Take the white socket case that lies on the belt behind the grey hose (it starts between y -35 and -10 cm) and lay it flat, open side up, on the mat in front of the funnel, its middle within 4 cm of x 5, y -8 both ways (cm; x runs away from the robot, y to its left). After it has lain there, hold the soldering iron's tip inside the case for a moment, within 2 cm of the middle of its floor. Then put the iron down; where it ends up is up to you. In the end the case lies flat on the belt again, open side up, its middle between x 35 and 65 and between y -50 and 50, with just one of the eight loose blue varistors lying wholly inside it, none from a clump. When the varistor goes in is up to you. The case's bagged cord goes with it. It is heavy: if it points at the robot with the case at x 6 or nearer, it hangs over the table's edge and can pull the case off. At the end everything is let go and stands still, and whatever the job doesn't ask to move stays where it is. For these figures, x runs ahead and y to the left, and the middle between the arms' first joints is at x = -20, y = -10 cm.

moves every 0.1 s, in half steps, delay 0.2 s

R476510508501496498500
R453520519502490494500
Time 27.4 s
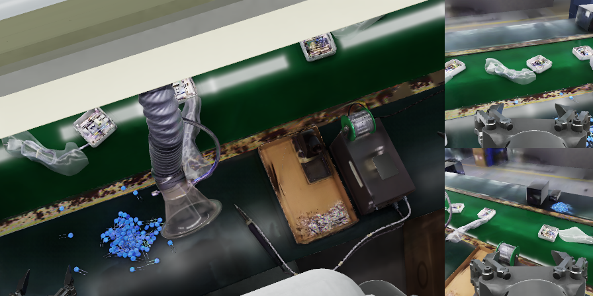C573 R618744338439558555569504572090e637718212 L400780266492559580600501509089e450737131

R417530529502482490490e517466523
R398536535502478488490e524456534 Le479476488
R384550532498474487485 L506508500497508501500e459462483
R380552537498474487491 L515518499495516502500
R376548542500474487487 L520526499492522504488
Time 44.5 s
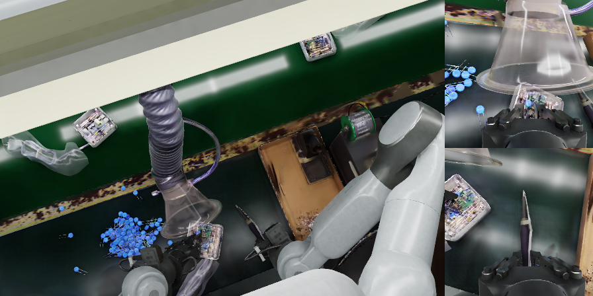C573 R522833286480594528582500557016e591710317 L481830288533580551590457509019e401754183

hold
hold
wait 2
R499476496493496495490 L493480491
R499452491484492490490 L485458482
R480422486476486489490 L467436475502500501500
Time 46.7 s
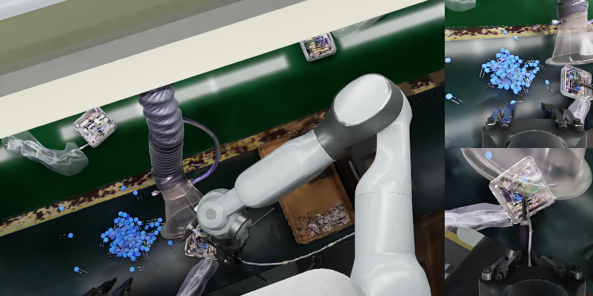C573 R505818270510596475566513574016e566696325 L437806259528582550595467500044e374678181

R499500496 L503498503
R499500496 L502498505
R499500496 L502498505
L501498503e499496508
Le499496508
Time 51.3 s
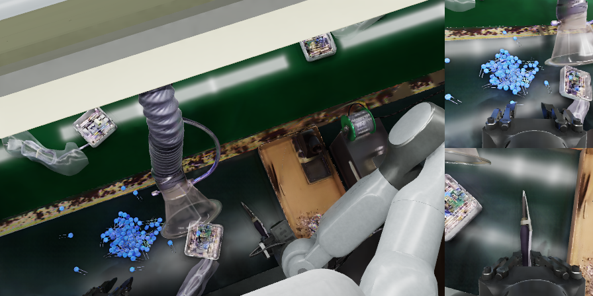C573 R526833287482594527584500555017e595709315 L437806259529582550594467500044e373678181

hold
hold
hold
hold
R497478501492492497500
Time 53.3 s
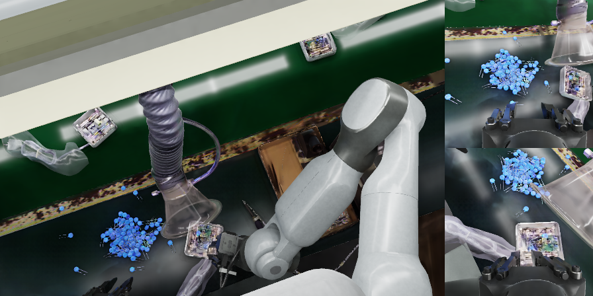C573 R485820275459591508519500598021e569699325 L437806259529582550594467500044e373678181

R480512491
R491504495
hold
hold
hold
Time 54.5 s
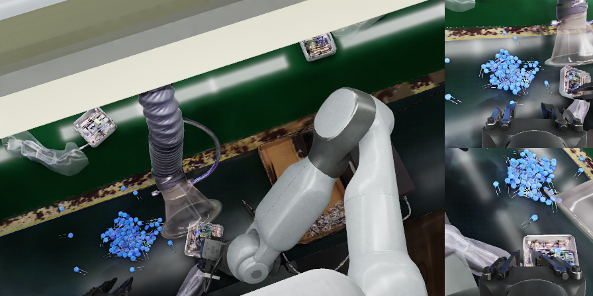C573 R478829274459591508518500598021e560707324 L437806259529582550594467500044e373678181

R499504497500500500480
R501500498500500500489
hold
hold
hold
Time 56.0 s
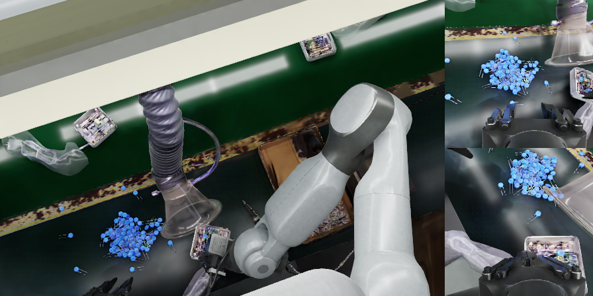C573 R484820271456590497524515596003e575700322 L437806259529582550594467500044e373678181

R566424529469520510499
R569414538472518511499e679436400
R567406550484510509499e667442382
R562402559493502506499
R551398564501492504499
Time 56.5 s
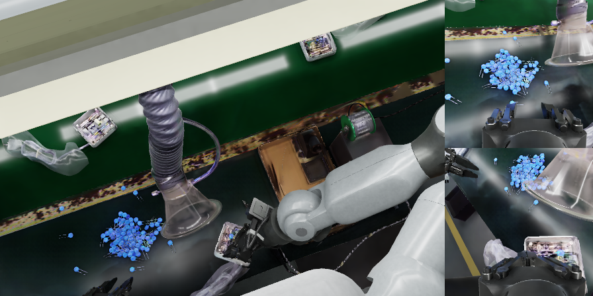C573 R501802273450584478532542585003e610685307 L437806259529582550594467500044e373678181

R547398568505488504499
R545402574513480505499
R546406579518474502499e512406449
R553414583524468498499e497402463
R554422592529466498499
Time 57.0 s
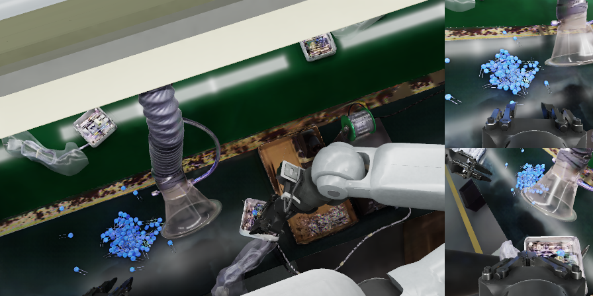C573 R515779285453583471515540590003e629675285 L437806259529582550594467500044e373678181

R540434595530470500499
R531446595532472501499e480426480
R515462605533478502499e469426493
R509476616536484500499
R490492620535492502499
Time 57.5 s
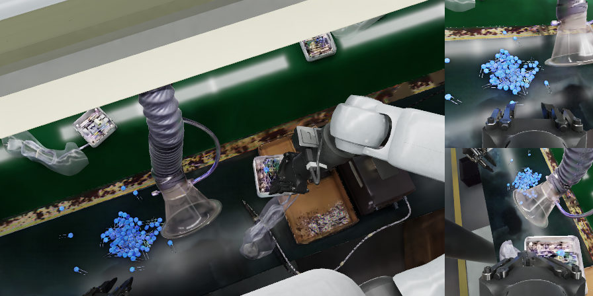C573 R524765307459589482489514598003e627658280 L437806259529582550594467500044e373678181

R478506618530498505499
R472522611525498503499e461490549
R473532609523500502499e453496557
R471542602516502502499
R470550600513502500499
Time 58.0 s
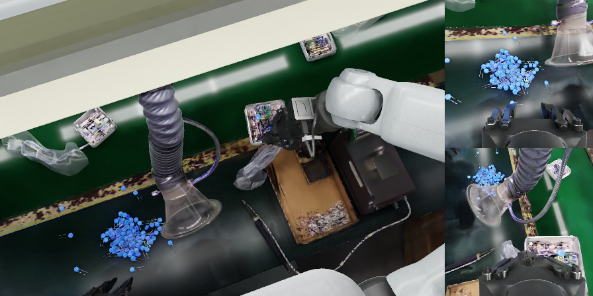C573 R519767338456590506485486598003e618654288 L437806259529582550594467500044e373678181

R470558600509502499499
R469562595506502500499e437532573
R473570592e436542570
R479588575495502496499
R484604562489504494499
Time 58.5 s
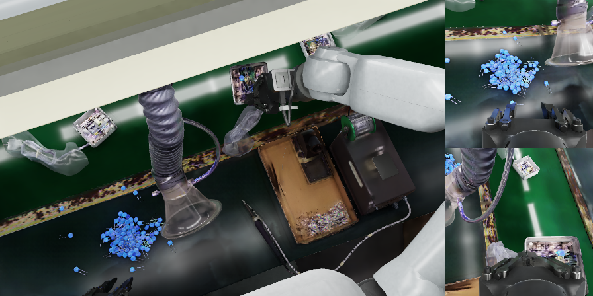C573 R509780367454587516488476596003e601660306 L437806259529582550594467500044e373678181

R474590576494504498499
R475592574492502497499
R478602565491502497499
R481608553487502500499e427602542
R483610541485500501499e431614532
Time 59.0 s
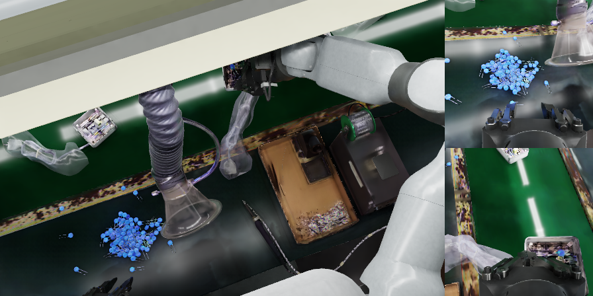C573 R505801383456589511490483598003e585674319 L437806259529582550594467500044e373678181

R490602526484502503499
R494592517486502503499
R495572507489500502499
R499556502491500501499
R496542499493500502499
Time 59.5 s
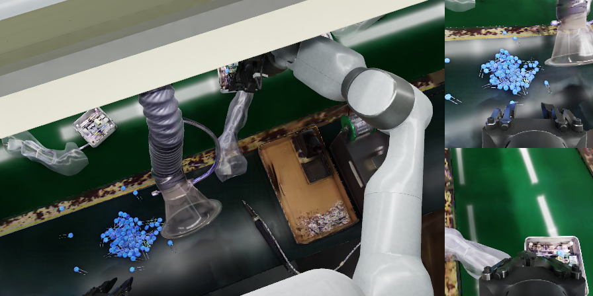C573 R503824388455589500490495599003e571697325 L437806259529582550594467500044e373678181

R498536499493500502499
R496520499
R497508501
hold
hold
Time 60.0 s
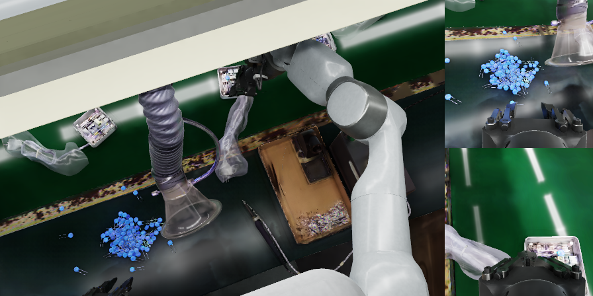C573 R503831388454589496490500599003e566706324 L437806259529582550594467500044e373678181

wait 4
R497500501500502500514
R497500501500502500514
R496500499500500500511
hold
hold
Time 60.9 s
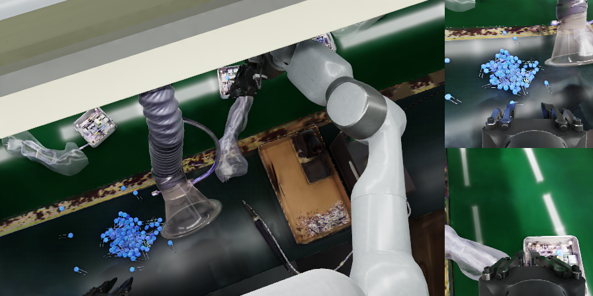C573 R503831389454589496491499600015e566706324 L437806259529582550594467500044e373678181

hold
hold
R512478502
R522458504
R547436511502502501509
R562424510502502501509
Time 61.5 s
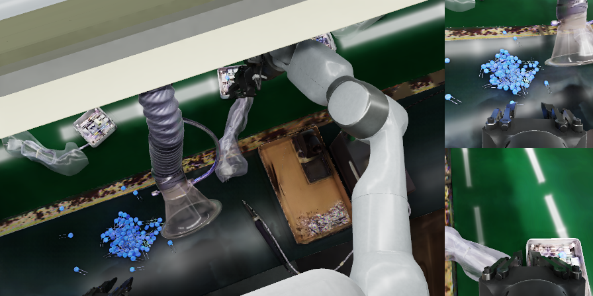C573 R504828388454588496490500600015e568703324 L437806259529582550594467500044e373678181

R575426510500502500519
R576430509500500500515
R567444508503500499519
R559450509503502499512
R543462505500502500511
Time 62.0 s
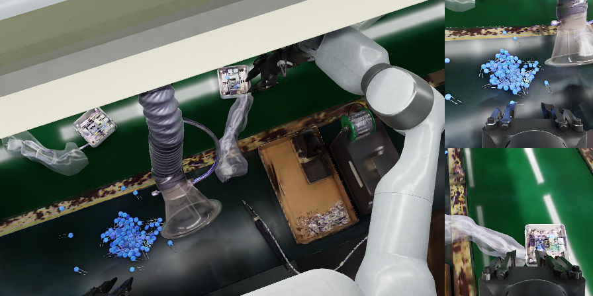C573 R519812389454588496490499600039e580691323 L437806259529582550594467500044e373678181

R535472504500500500506
R520486503
R510494502
R504500501
R504500501
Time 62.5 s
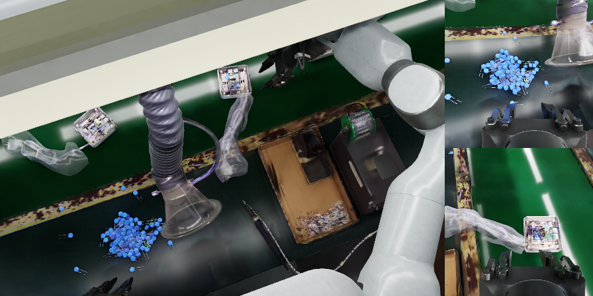C573 R525806389453588496490499600050e586686321 L437806259529582550594467500044e373678181

R504500501
R504500501
R504500501
hold
hold
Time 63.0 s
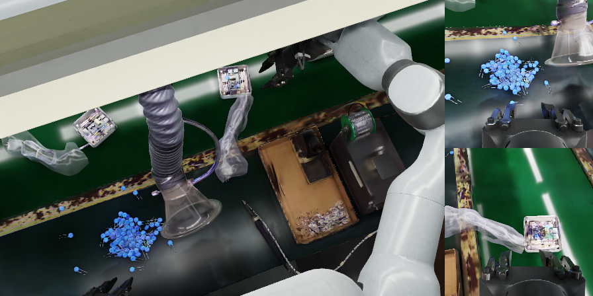C573 R525806389453588496490499600050e586686321 L437806259529582550594467500044e373678181

hold
hold
hold
hold
hold
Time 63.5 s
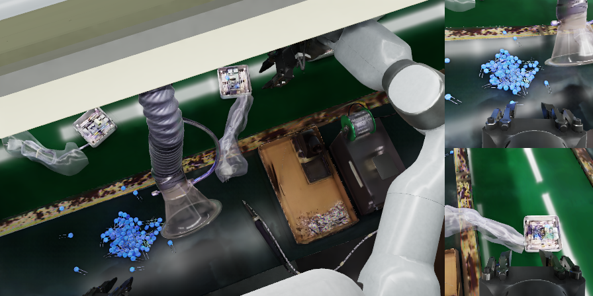C573 R525806389454588496490499600050e586686321 L437806259529582550594467500044e373678181

hold
hold
hold
hold
hold
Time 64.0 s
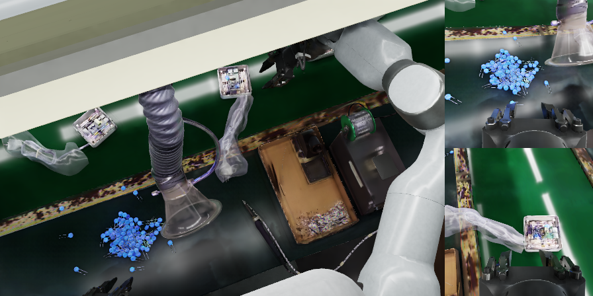C573 R525806389454588496490499600050e586686321 L437806259529582550594467500044e373678181

done
